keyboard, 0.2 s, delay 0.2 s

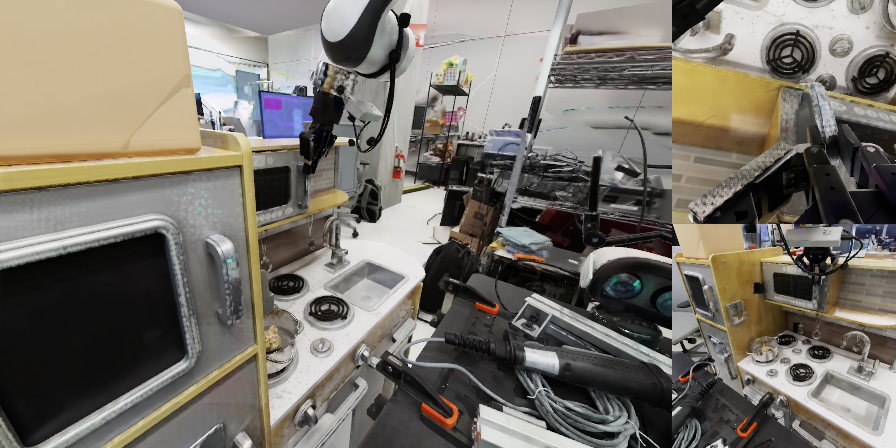R -57 110 644, -27 96 12, -41 0 -91, 19. Camera 544, 2 36 93, 100 -5 0

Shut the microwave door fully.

> d1 z21
